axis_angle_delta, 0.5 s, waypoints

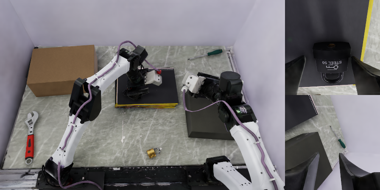R 308 -246 279, 82 39 -41, 54 -34 77, 37. L 395 3 67, -3 -33 -94, -100 3 2, 80. Camera -186 5 971, 52 -3 -85, -2 -100 2

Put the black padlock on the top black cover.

right position: -4.5 4.5 -4.6; rotation: -0.40 0.84 0.37 19.6; gripper: 4.6
left position: -0.4 0.0 1.2; rotation: -0.44 -0.15 -0.88 0.6; gripper: 8.4
